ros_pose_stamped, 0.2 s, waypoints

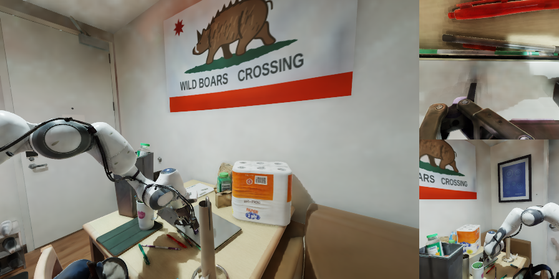R 752 -27 24, 31 -3 -95, 8 100 -1, 88. Camera 230 -627 566, 74 66 -11, 66 -75 -2
pose: {position: {x: 0.7518, y: -0.0266, z: 0.0238}, orientation: {x: 0.038, y: 0.987, z: -0.012, w: 0.156}}
gripper: {position: 0.0884}

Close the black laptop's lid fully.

pose: {position: {x: 0.7512, y: -0.0251, z: 0.0444}, orientation: {x: 0.036, y: 0.987, z: -0.011, w: 0.156}}
